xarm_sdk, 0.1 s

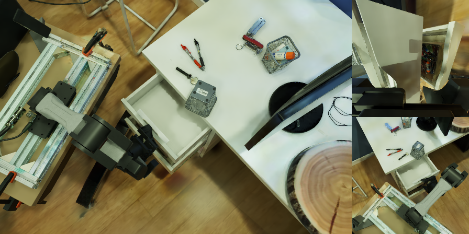R 276 101 -101, 26 75 -61, -27 -55 -79, 74. Camera 508 -100 1031, -12 26 -96, 90 43 0
arm.set_servo_cartesian([276.2, 101.3, -101.3, -127.5, 3.3, -21.6])
arm.set_gripper_position(850)

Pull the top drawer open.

arm.set_servo_cartesian([273.0, 87.9, -105.8, -131.7, 0.7, -21.5])
arm.set_gripper_position(846)
